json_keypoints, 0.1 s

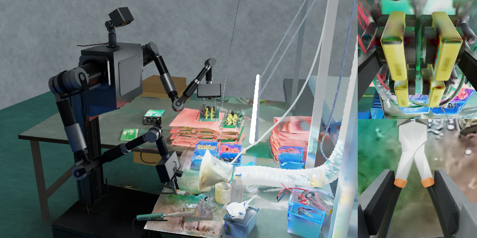R 461 -297 68, 31 0 -95, 5 -100 1, 30. L 393 485 203, 13 -29 -95, 97 24 6, 57. Camera 960 -1611 924, -33 88 -34, 94 35 0
{"right": {"points": [423.9, -297.2, 182.0, 459.8, -272.4, 67.5, 462.1, -321.8, 68.2]}, "left": {"points": [377.3, 519.7, 316.9, 429.9, 493.8, 205.4, 355.5, 475.8, 200.9]}}

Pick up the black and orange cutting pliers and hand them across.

{"right": {"points": [422.4, -303.0, 201.7, 460.6, -292.4, 88.0, 461.5, -312.4, 88.2]}, "left": {"points": [385.9, 495.9, 316.8, 417.6, 464.1, 204.1, 383.2, 456.0, 202.3]}}
